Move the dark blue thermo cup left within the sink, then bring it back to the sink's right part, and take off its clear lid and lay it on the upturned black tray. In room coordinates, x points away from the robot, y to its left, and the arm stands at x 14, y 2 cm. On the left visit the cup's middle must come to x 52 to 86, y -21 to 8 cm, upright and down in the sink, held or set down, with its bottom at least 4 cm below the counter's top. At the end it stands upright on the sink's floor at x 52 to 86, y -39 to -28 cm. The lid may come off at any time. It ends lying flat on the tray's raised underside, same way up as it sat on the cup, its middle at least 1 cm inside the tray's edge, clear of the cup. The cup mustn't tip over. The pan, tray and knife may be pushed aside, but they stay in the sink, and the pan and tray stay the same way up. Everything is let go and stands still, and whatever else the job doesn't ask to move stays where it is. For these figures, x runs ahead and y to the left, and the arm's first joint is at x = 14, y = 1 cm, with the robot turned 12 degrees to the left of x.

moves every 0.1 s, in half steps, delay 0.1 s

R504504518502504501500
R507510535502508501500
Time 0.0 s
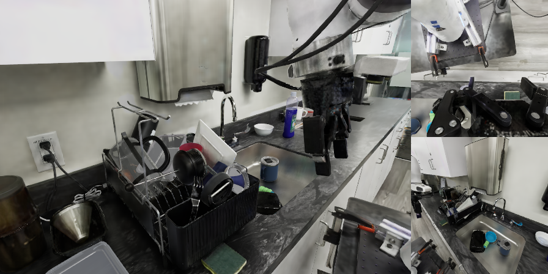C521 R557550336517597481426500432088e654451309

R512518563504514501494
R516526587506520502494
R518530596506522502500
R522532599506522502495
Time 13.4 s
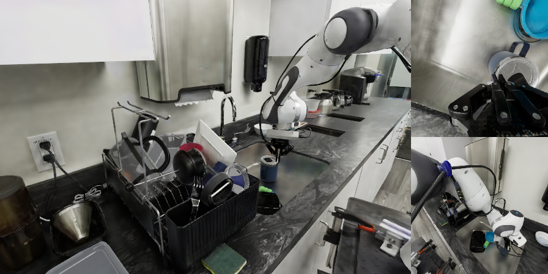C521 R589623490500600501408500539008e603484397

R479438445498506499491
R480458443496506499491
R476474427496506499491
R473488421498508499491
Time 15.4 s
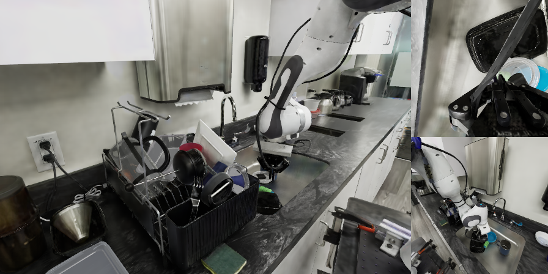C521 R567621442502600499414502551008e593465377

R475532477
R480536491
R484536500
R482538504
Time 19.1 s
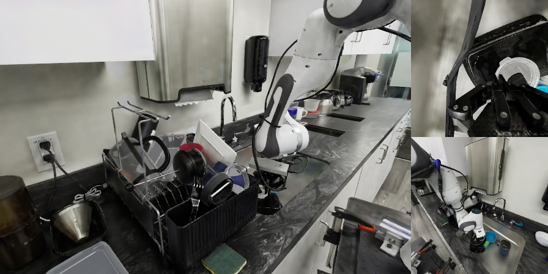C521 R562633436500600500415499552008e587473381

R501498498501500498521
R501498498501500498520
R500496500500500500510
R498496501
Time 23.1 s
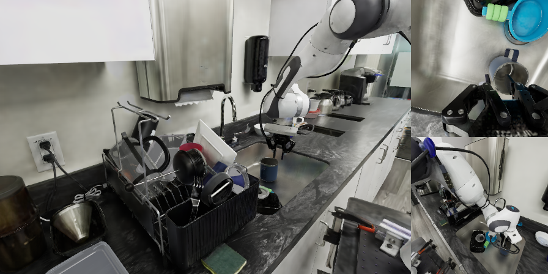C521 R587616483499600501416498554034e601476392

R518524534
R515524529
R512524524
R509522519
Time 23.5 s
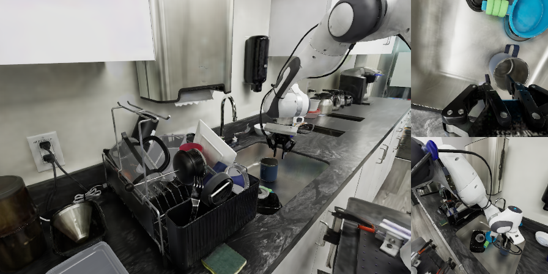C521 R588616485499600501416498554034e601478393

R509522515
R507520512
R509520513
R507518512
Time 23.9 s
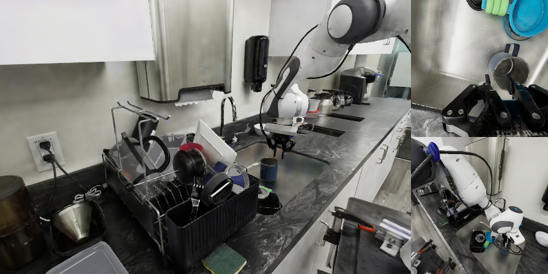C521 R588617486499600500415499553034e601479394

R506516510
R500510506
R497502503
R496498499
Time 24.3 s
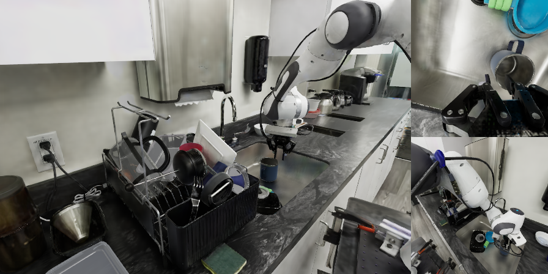C521 R590620488500600499415500552034e601481396

R497494497
R499494496
R499496496
R501496496
R501496496
R501496496
R501496496
R499496496
R499496496
R499496496
R502496494
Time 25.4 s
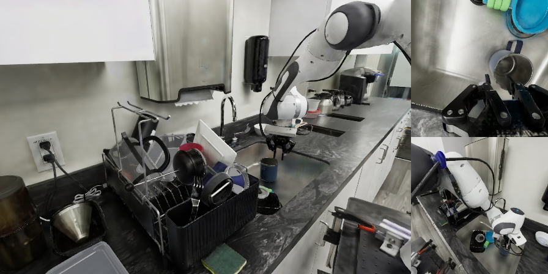C521 R589619488500600500415500552034e601482396

R502498494
R502500494
R502500494
hold
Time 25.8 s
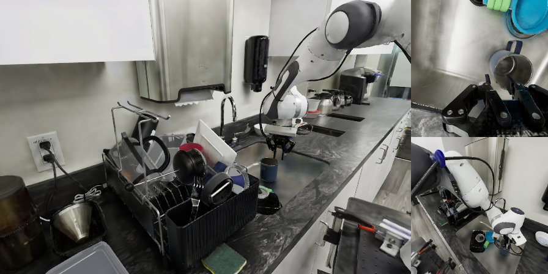C521 R589619488500600499415500552034e602481396

hold
hold
hold
hold
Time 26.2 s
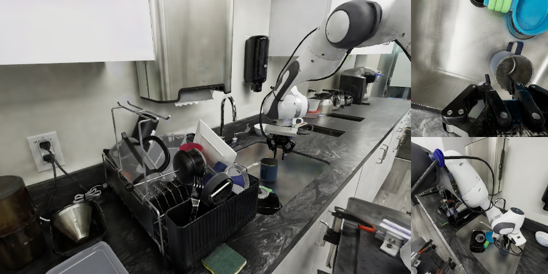C521 R589619487500600499415500552034e602481395

hold
R497520503
R495536505
R497538505
R496548509
R496550515
R497550520
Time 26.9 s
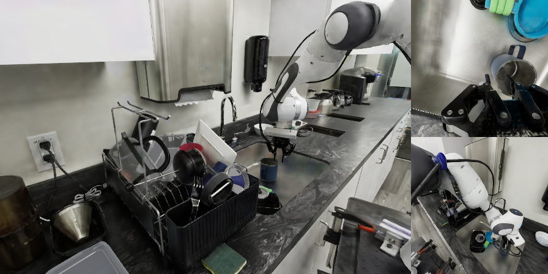C521 R589622485500600498414501552034e601482396

R496546522
R495538526
R495534528
R495534528506502502500
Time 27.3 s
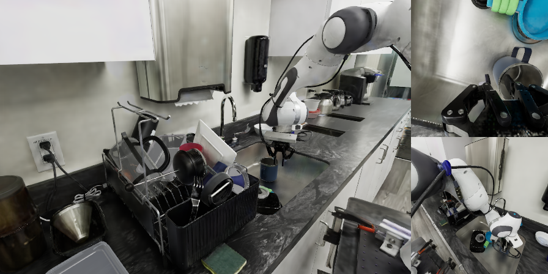C521 R589626484500600497414502552034e601484397

R495536528506502502500
R495538528
R495534528
R495528528
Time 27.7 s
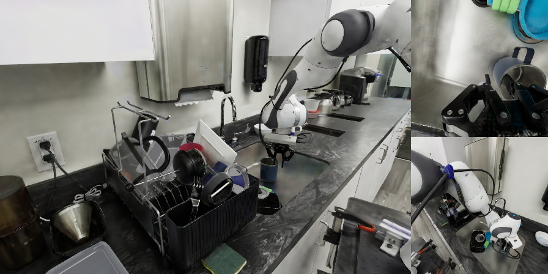C521 R589628485501600498414502551034e601486398

R495522528
R495518528
R494518521
R496514515
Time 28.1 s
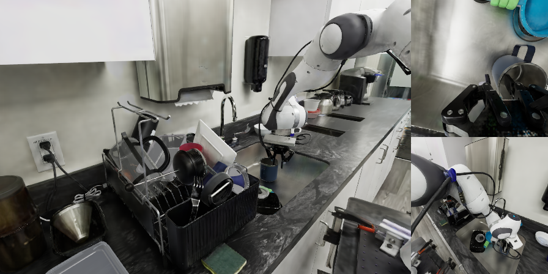C521 R589630486501600499414501551034e600488399

R496510507
R497502503
hold
R501494498
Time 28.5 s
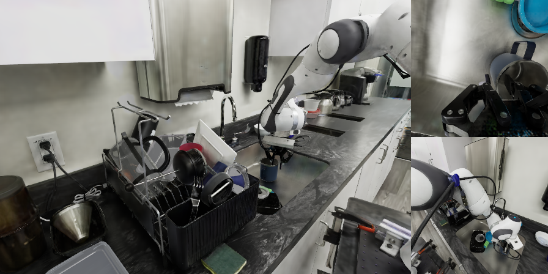C521 R588632488500600500415500552034e600490400

R501494496
R502496494
R502496494
R502496494
R502496494
R502496494
R502496494
R502496494
R502496494
R502496494
R502496494
R502496494
R501498496
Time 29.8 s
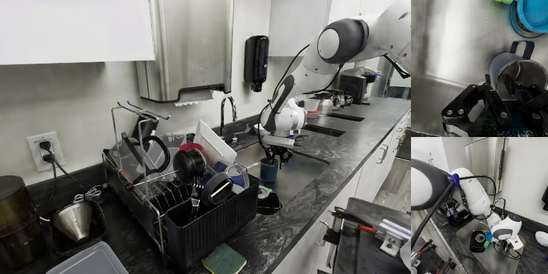C521 R588632488500600500415500553034e600490400

hold
hold
hold
hold
R500500500500498500465
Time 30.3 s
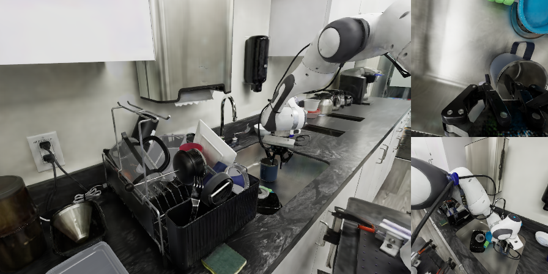C521 R588631488500600500415500552034e600489400

R500500500500498500465
R500500500500500500469
R500500500500500500479
R500500500500500500488
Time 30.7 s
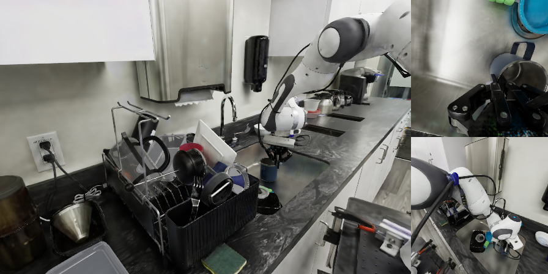C521 R588631488500600500415500552008e600489400

R500502500500500500494
R500502500500500500495
R500502500500500500495
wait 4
R500476500
R500452500
R491414494
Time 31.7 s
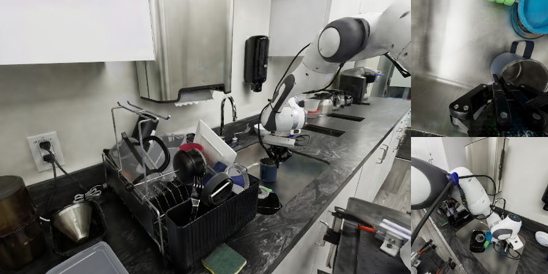C521 R588631488500600500415500552005e600488399

R485380488
R465388466
R450410446
R438440428
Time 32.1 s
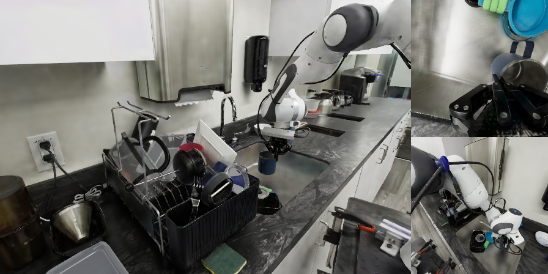C521 R585620487498600501414498551005e600482395

R456466439499504496495
R460478446500504494495
R468482458502504494495
R469482467503504495495
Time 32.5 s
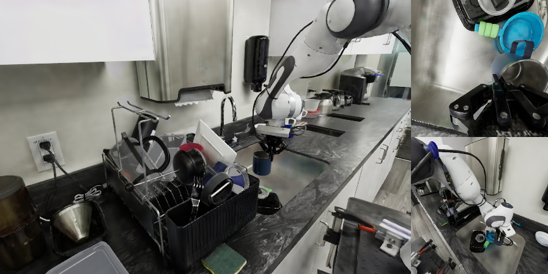C521 R576616477498600498414500551005e597476390

R472480474505504495495
R478480482507504496495
R482478489507504498495
R487478493507504498495
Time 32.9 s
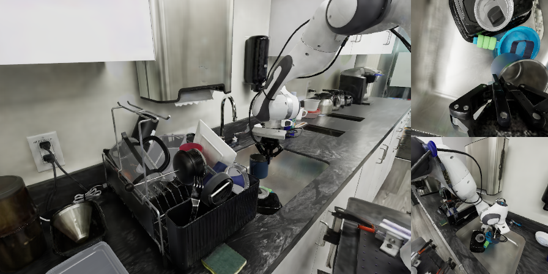C521 R570617471499600497414501551005e595474387

R490480497507504498495
R490480499507504498495
R488480499507504498495
R485480500509504498495
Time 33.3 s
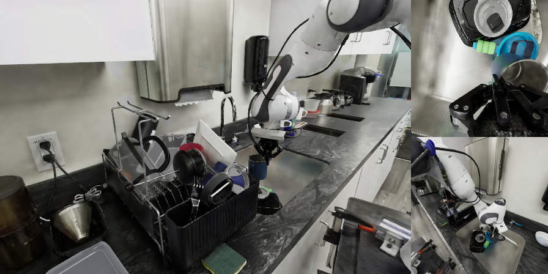C521 R569616468499600496414501551005e594473386

R487480501509502498495
R492480506507502498495
R497480510507504498495
R501480513507504498495
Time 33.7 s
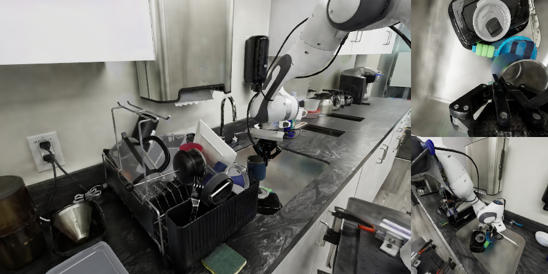C521 R567616467499600497414501551005e593472385

R501480513507504498495
R501480513507504498495
R501482511507502498495
R500488506
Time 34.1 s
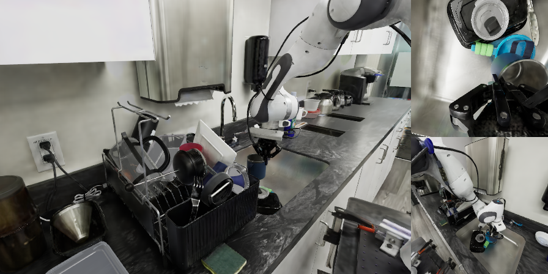C521 R567615468499600498414500552005e593472385

R501494502
hold
hold
R501504502
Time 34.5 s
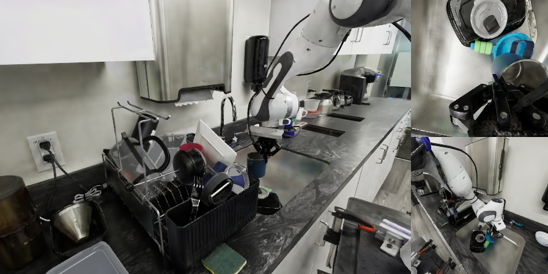C521 R567613468500600500415500552005e594471384

R499504502
R499502504
R499502504
R514502516
R529502530
R551504551
R565504567
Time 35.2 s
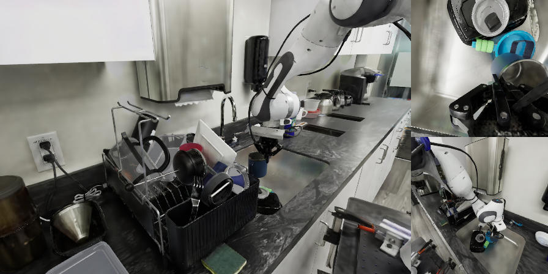C521 R569613469500600501415500553005e594471384

R568506574
R569510576
R567512576494496500495
R566514573494496500495
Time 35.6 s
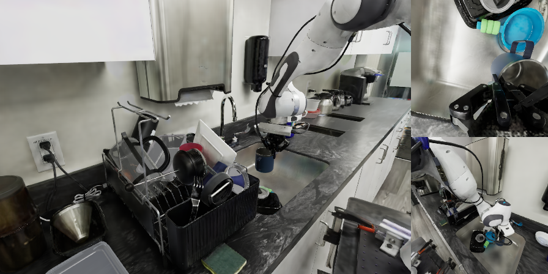C521 R580612478500600503416499554005e598472387

R563526574494496500495
R562538572493496502495
R548544562493496502495
R531560547493496502495
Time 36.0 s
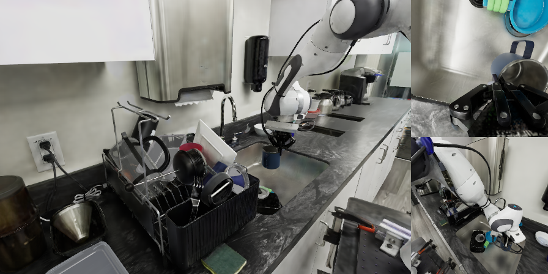C521 R591613488501600503416500554005e601477392

R512566532493496504495
R498568522493494504495
R490558516495496505495
R488550515494496507495
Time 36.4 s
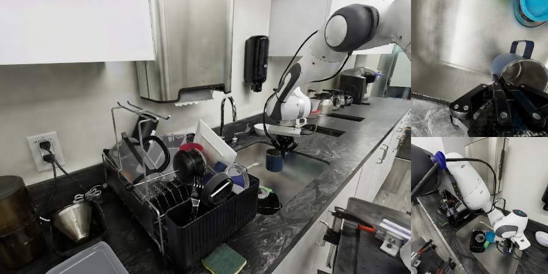C521 R596621491503600502415501553005e602483397

R488544515496496507495
R488540513496498507495
R490536514498498508495
R490534514498498508495
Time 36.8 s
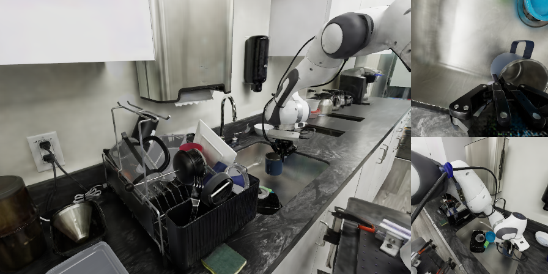C521 R596625491503600501415503553005e602486399

R488534513498498508495
R488534513498498508495
R488534513500498508495
R488530513500498508495
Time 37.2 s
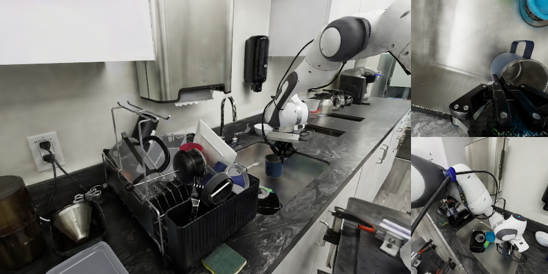C521 R596628491504600500415503553005e601488400

R491524512500498508495
R491520512498498508495
R491516512498500508495
R489516512498500508495
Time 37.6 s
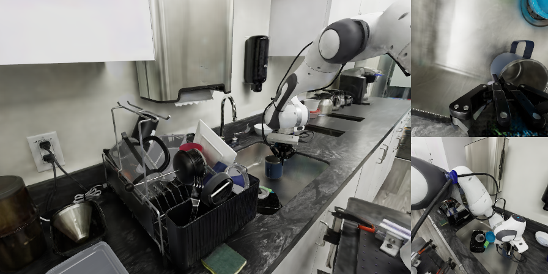C521 R596629491504600501415503552005e601489400

R489516512497500510495
R492516508498498508495
R495512505
R498506501
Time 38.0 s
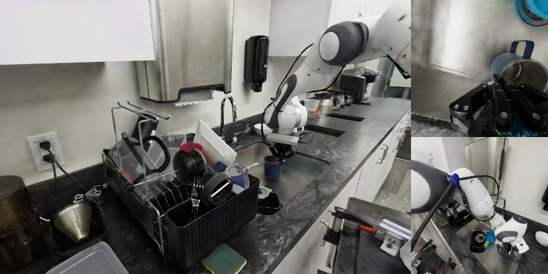C521 R595631493501600501415500552005e602491401

hold
R497500495
R498500493
R500500494
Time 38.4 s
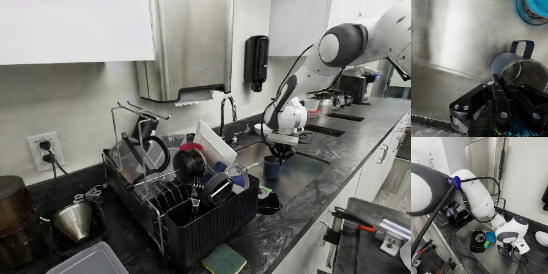C521 R594631494500600501414499552005e603492402

R502500494
R502500494
R501500496
R501500496
R501500496
R501500496
R501500496
R501500496
R501500496
R501500496
R501500496
R501500496
R501500496500500500532
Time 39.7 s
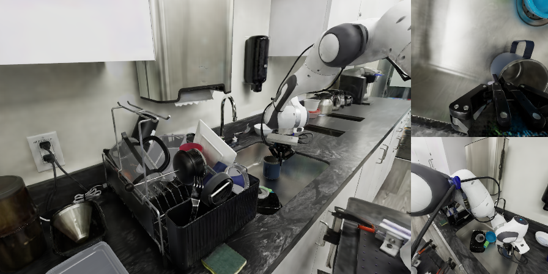C521 R594631493500600500414500552005e603492402

R501500496500500500532
R501500498500500500529
R502498501501500498520
R502498501501500498511
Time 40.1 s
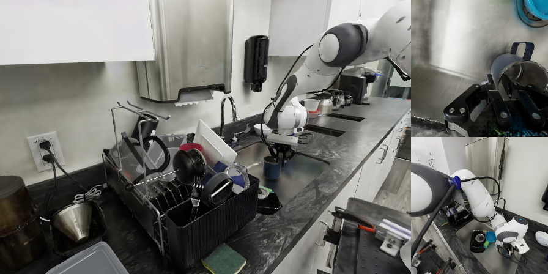C521 R594631493500600499414500552030e602492402

hold
hold
hold
hold
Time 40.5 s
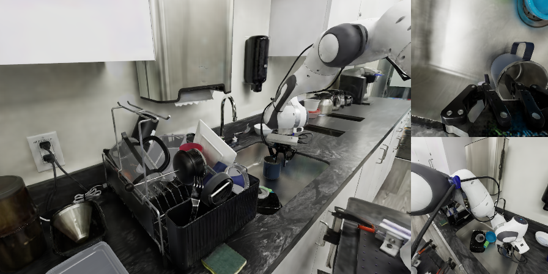C521 R594631493500600499414500551037e602491401

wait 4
R500482500
R500464500
R500440500500502500508
R501420496500502500508
R502394494499500502525
R503376490500500500519
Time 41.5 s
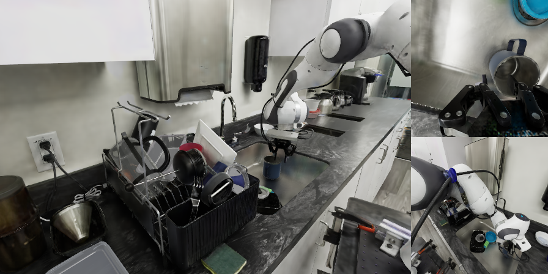C521 R594624494500600500415500552047e602488400

R503372488498500499531
R504376485498500499522
R504398485498500499521
R506420485499500498512
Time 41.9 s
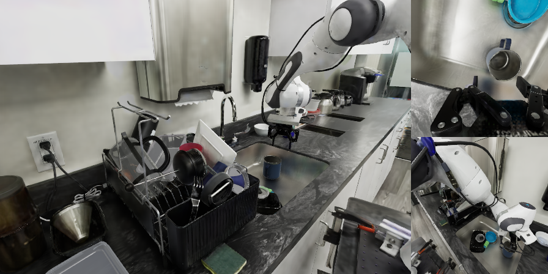C521 R594606495499600500415499552079e603478394

R505454487499498498505
R505478489
R506494493
R505500495
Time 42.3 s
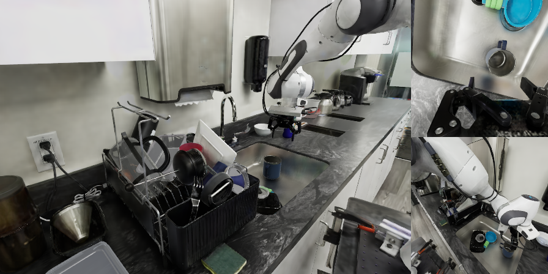C521 R593599493498600500415499553088e605473391

R505500497
R504498499
R504496501
R502496501
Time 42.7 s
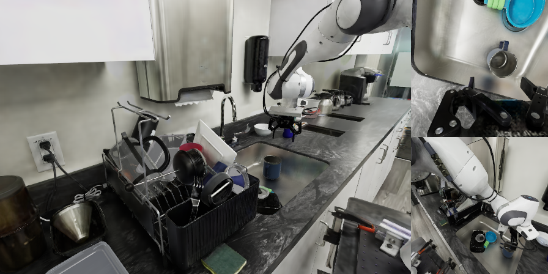C521 R594599493499600499415500552088e605473391

hold
hold
hold
hold
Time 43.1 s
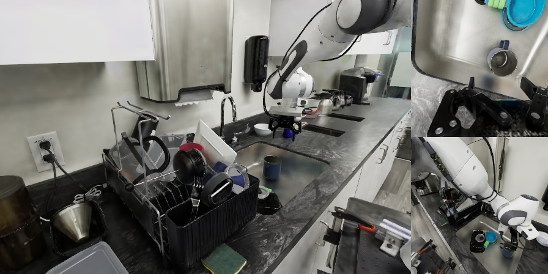C521 R594599493500600500414500552088e605473390

hold
hold
hold
hold
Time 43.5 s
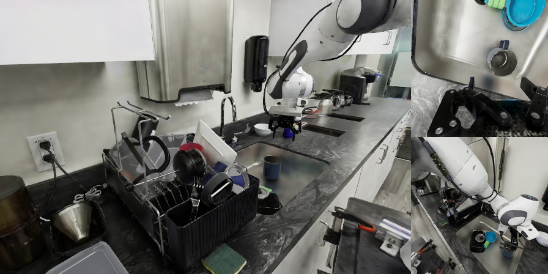C521 R594598493500600500414500552088e605473390

hold
hold
hold
hold
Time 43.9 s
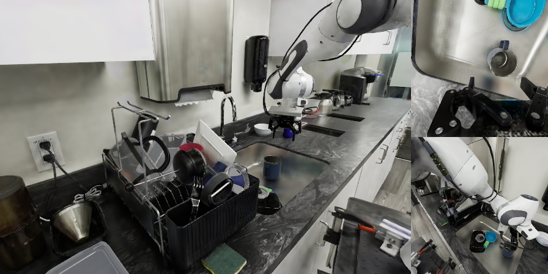C521 R594598493500600500414500552088e605473390

hold
hold
hold
hold
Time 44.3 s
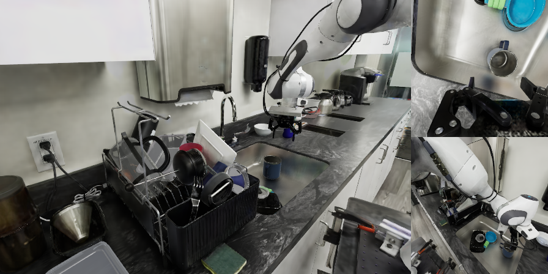C521 R594598493500600500414500552088e605473390

done
